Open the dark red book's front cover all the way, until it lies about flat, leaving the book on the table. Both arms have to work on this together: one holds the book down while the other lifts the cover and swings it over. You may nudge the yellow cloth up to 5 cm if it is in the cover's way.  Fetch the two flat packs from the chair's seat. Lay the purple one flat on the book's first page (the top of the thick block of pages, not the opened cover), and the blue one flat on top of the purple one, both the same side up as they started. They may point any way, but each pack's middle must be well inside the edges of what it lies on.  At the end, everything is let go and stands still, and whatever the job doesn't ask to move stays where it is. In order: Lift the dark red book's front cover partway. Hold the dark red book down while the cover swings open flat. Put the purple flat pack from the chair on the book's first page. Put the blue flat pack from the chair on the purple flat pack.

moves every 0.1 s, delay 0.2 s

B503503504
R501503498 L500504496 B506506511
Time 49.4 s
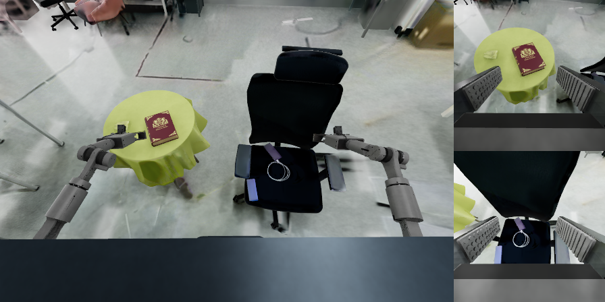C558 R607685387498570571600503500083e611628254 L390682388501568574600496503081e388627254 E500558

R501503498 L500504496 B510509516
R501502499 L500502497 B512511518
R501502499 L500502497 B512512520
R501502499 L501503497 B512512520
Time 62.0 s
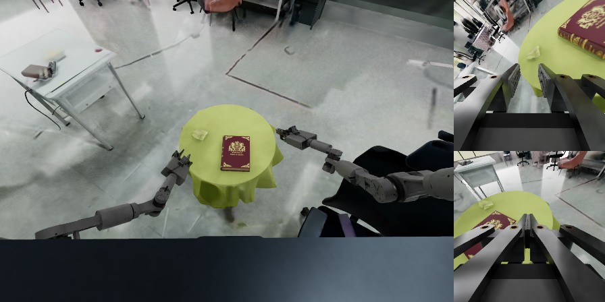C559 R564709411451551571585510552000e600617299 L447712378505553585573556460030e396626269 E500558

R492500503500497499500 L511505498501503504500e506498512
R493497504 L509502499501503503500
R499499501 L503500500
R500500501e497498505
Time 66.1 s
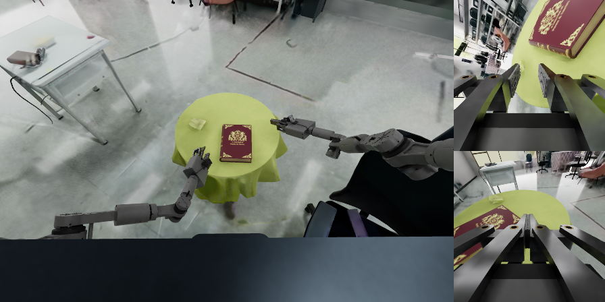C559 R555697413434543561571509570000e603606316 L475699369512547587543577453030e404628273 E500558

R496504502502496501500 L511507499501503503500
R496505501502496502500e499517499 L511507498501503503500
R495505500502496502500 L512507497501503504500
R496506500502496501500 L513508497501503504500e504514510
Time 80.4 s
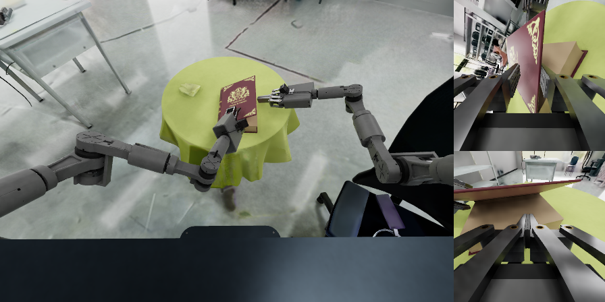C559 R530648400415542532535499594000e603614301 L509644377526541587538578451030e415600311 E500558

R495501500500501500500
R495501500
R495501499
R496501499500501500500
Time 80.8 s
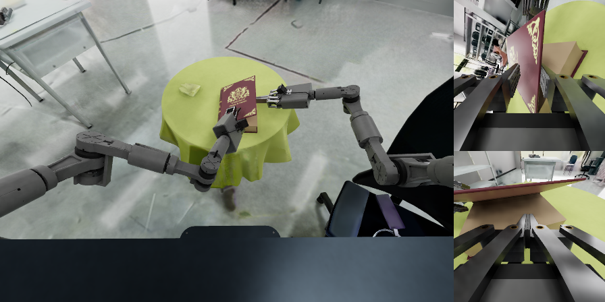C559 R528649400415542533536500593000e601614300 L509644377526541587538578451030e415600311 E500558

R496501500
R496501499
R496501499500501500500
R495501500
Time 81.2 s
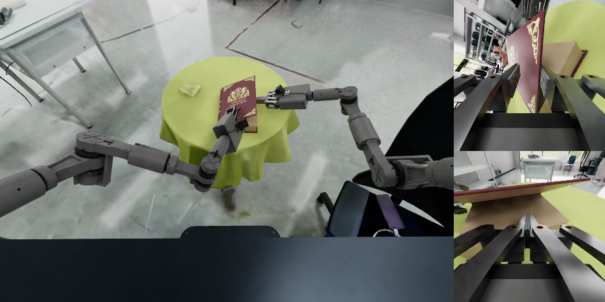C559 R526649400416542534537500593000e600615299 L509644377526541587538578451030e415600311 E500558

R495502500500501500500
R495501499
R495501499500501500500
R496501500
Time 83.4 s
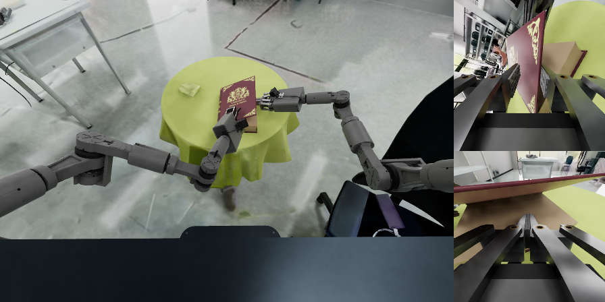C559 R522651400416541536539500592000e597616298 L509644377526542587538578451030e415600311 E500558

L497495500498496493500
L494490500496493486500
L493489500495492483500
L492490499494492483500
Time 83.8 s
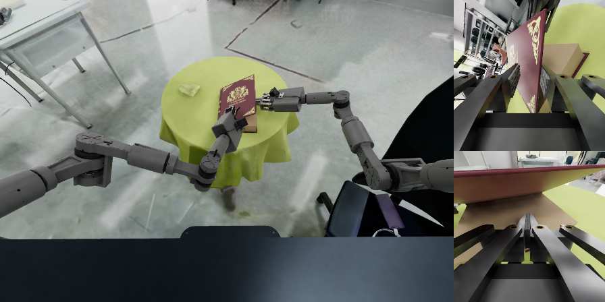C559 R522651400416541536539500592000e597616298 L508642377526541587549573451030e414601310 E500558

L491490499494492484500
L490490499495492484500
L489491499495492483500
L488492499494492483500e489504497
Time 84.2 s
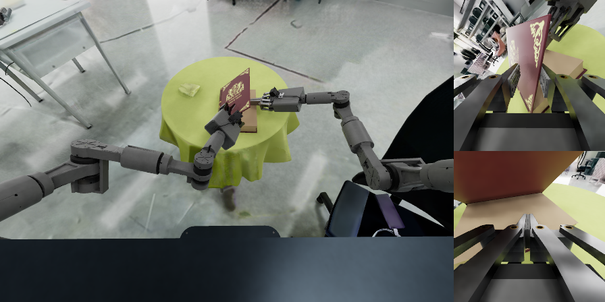C559 R522651400416541536539500592000e597616298 L505638377526542587568556453030e411604308 E500558

L487492499494491483500e489503498
L487492500495492484500
L487494499495493485500
L486495499495492485500
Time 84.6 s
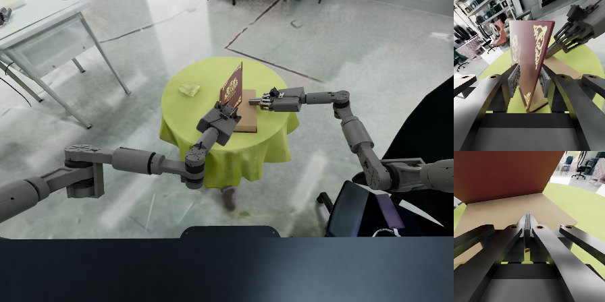C559 R522651400416541536539500592000e597616298 L500633376526542587587530460030e406607306 E500558

L490497499497494490500
L490498499497495490500
L488498499496494487500e488504495
L489499500497495490500e489502498
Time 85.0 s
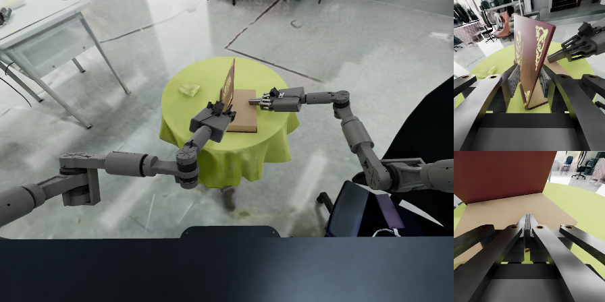C559 R522651400416541536539500592000e597616298 L495631376525542587594511467030e402610302 E500558

L489499500497495490500
L487499499496494488500
L488500499497495490500
L488501499497495490500
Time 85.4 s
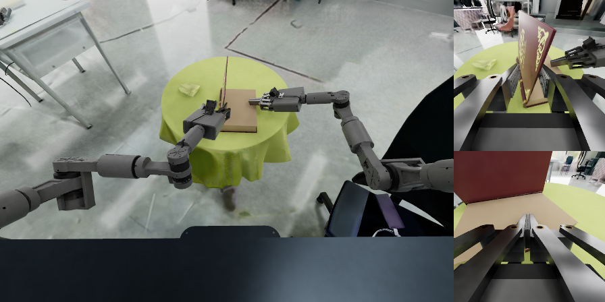C559 R522651400416541536539500592000e597616298 L490630375525542587597493475030e398611300 E500558

L486502500496494488500
L487502500496495489500
L487503499497495490500
L486504499497495489500
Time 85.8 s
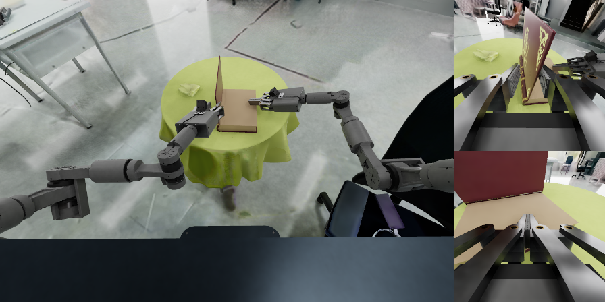C559 R522651400416541536539500592000e597616298 L485630375526542587596477483030e394614295 E500558

L485505499496495489500e487504491
L491503500498497494500e492501497
L492504500498497494500
L489506500497495491500
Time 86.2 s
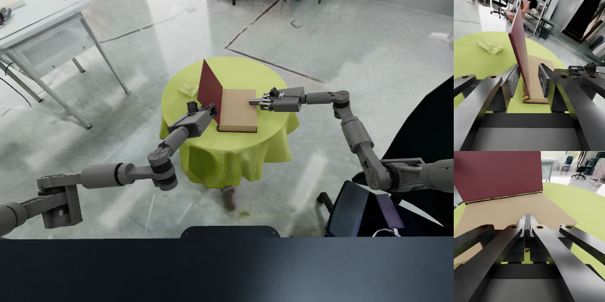C559 R522651400416541536539500592000e597616298 L480631375526542587592463490030e389616291 E500558

L487508499496494489500
L487509500496494489500
L487510501496495489500
L488510501497495489500
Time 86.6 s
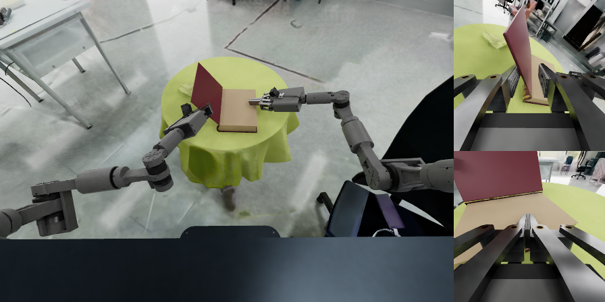C559 R522651400416541536539500592000e597616298 L476634375526542587586449499030e386618286 E500558

L491506501498496494500
L493507500498497494500
L492509501497496490500
L489512501496494490500
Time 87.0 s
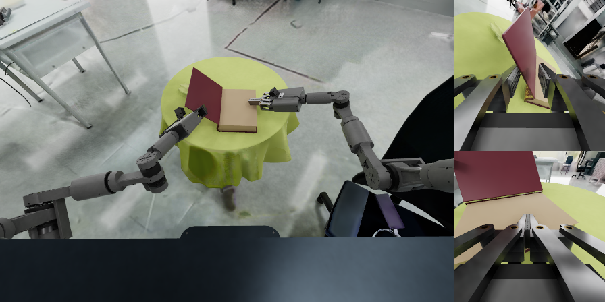C559 R522651400416541536539500592000e597616298 L473636375527541587578438506030e383620281 E500558

L490513502496494489500
L492513501496494489500
L492513501497494490500
L496508500498497494500
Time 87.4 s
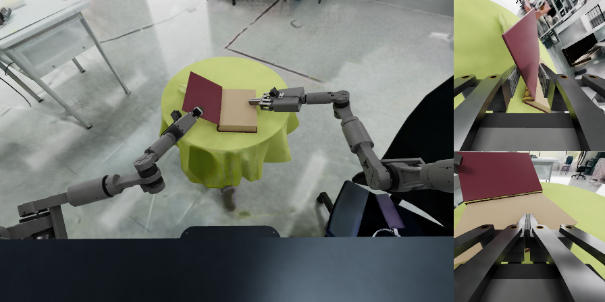C559 R522651400416541536539500592000e597616298 L469641376526542587566427516030e382622276 E500558

L496508500498498495500
L497509501498496492500
L496510500497496491500
L496510500497497492500
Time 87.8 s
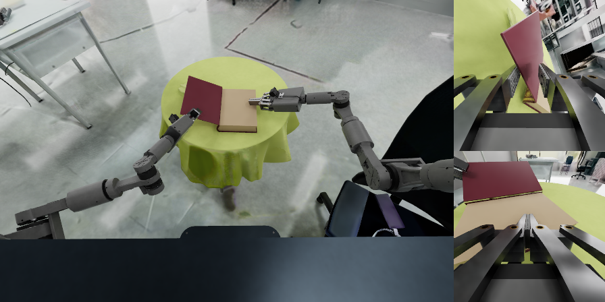C559 R522651400416541536539500592000e597616298 L467644377526542587556420521030e381623272 E500558

L497505501499498496500
L499505500499498497500
L500507500498497495500
L499507500498497494500e499500500
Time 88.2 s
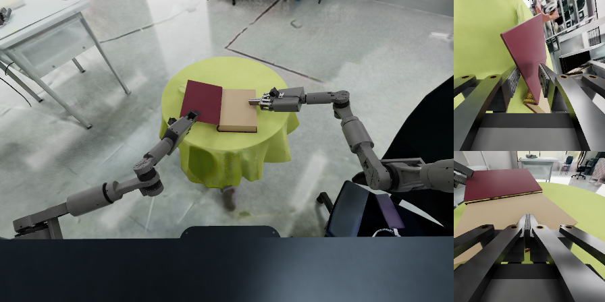C559 R522651400416541536539500592000e597616298 L466647377526542587549417525030e381624269 E500558

L499506500498497495500e497499501
L499505501499498496500
L499505501499498496500
L499505500499498497500
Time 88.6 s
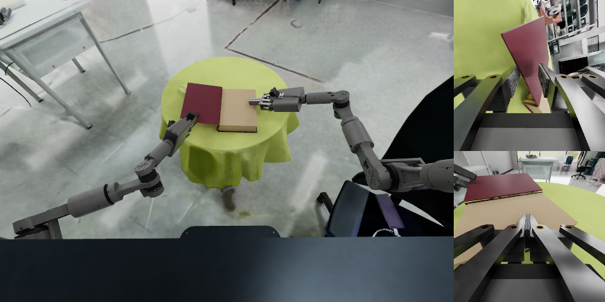C559 R522651400416541536539500592000e597616298 L466650377526542587541414530030e382624268 E500558

L500505500499498496500
L500505500499498496500
L499505500499498496500
L500505500498498496500
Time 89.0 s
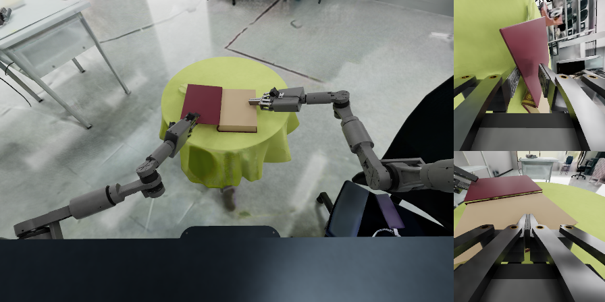C559 R522651400416541536539500592000e597616298 L466651377526542587535412532030e383625266 E500558

L500505500498498496500
L500504500499498495500e507504488
L500505500499498496500e508505486
L499506500498498496500
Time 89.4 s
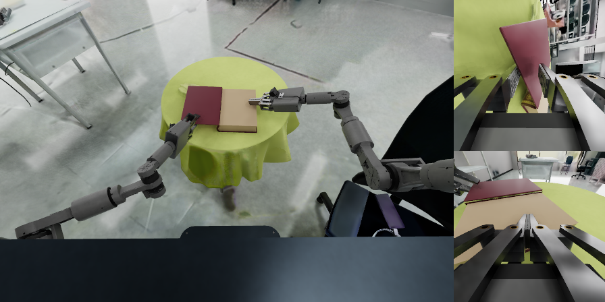C559 R522651400416541536539500592000e597616298 L466653377526542587528410534030e384625264 E500558

L500504500499499497500
hold
hold
hold
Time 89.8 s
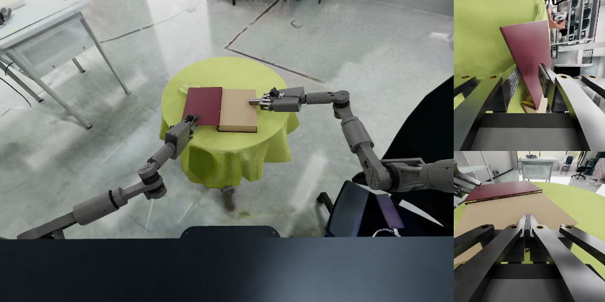C559 R522651400416541536539500592000e597616298 L466654377526542587524410536030e386626261 E500558

hold
L500500494
L499500488
L499501486
L499501487e503503483
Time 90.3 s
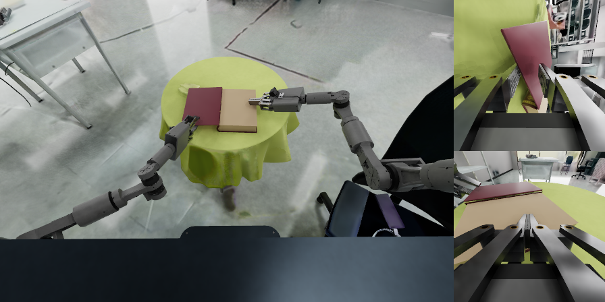C559 R522651400416541536539500592000e597616298 L465654375526542587524410536030e386627259 E500558

L500501487e504503482
L500502486
L499501485
L499501485
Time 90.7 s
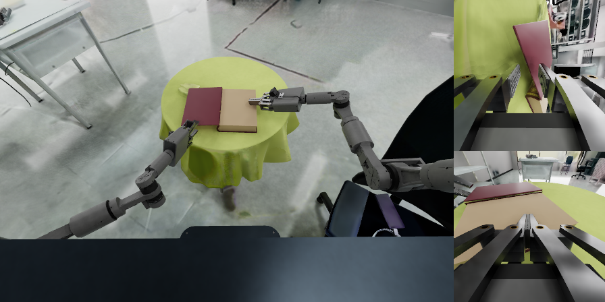C559 R522651400416541536539500592000e597616298 L465655370526542587524410536030e386627254 E500558

L500501487
L499496488502503506500
L499491488504506512500
L500489488504507514500
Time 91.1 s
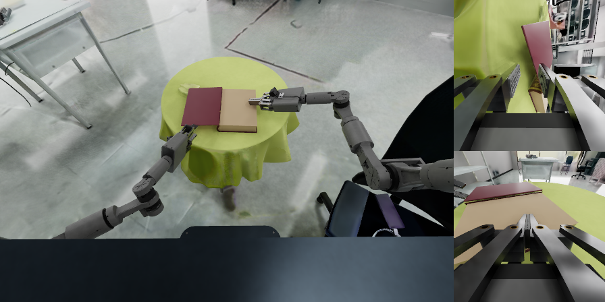C559 R522651400416541536539500592000e597616298 L465654364526542587528410535030e384627249 E500558

L500489488504507514500
L500488488504507514500
L500488488504507514500e488497513
L501488488505507514500e489496514
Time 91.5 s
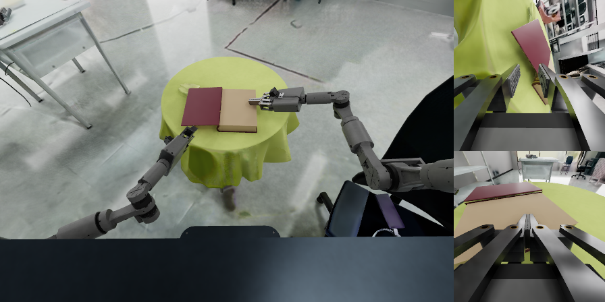C559 R522651400416541536539500592000e597616298 L464649359526542587550417526030e381626251 E500558

L501488489505507514500
L501494493502504507500
L501498498
hold
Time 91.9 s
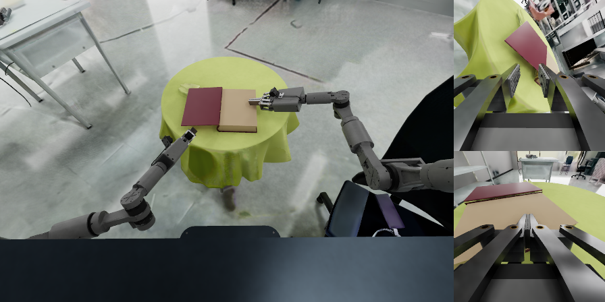C559 R522651400416541536539500592000e597616297 L465645355526542587565426516030e378625254 E500558

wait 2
R510482493500501500540
R519462487501503500540
R518474487501503500540
R513494489501502500540
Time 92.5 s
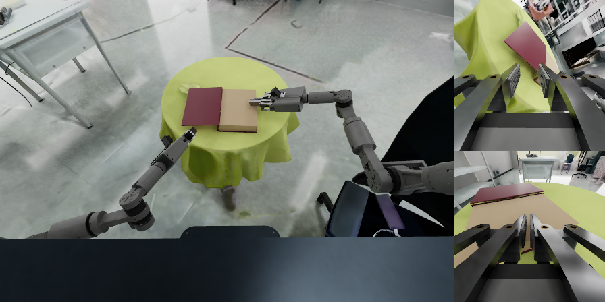C559 R524644397417541537541500591026e599618294 L464645355526542587565426516030e377625254 E500558

R511502490500503501540
R511500490500503501531
R510500489500503501515
R510500490501503501500
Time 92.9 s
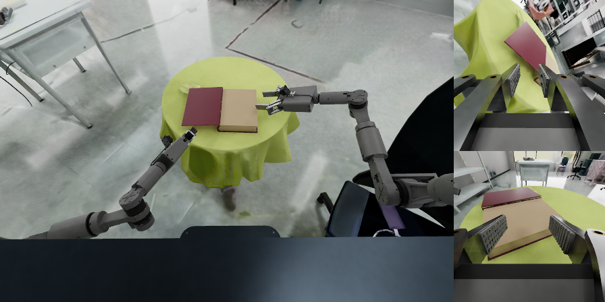C559 R530642393418541540544500590078e603621287 L465645355526542587565426516030e377625254 E500558

R511501490501503500500
R511500490500503500500e510506484
R510501490500503501500e510505484
R510502489
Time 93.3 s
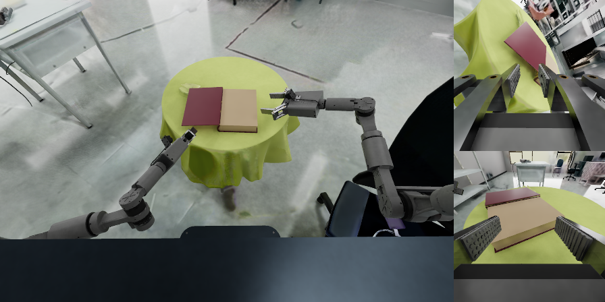C559 R534641389420539545549500587081e605624280 L465645355526542587565426516030e377625254 E500558

R510503489500503501500
R511502490501504501500
R511502489500503500500
R510502489500503500500
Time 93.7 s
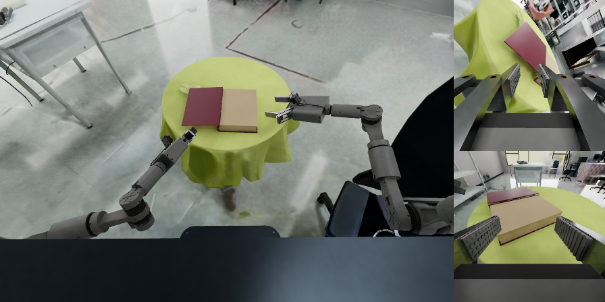C559 R538642385421539547551500586081e607626274 L465645355526542587565426516030e377625254 E500558

R510502490501503501500
R510503490500503501500e509503483
R507502494e510501490
R507502493500501500500
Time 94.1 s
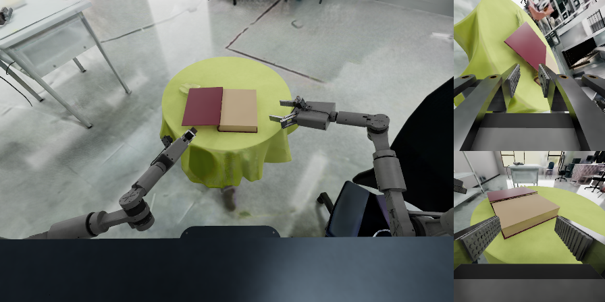C559 R543642381423537552556500583081e608628267 L465645355526542587565426516030e377625254 E500558

R509501491501502500500
R510502489501503500500
R510502490500503501500
R510502490500503501500
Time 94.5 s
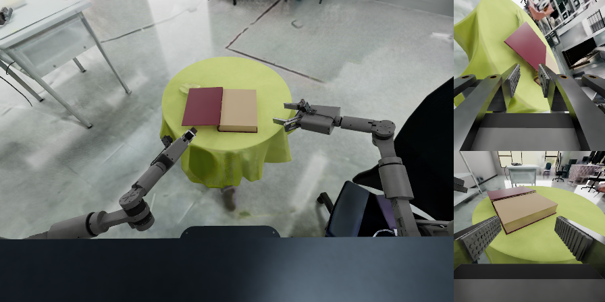C559 R546643377424537554558499582081e611628261 L465645355526542587565426516030e377625254 E500558

R511502490500503501500e509500482
R510502489500503501500e511500481
R511503489500503500500
R506502493
